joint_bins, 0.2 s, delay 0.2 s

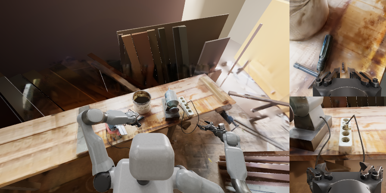R joints 59 -25 -83 97 53 -36 -44, 458 -535 113, 73 29 -62, 36 -93 -1, 89. L joints 113 72 -61 -105 -133 25 -8, 484 50 20, 26 -25 -93, -68 -73 0, 22. Camera -85 -23 1144, 65 2 -76, 0 -100 -2

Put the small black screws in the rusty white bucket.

128 128 128 128 128 128 128 255 128 128 128 128 128 128 128 63
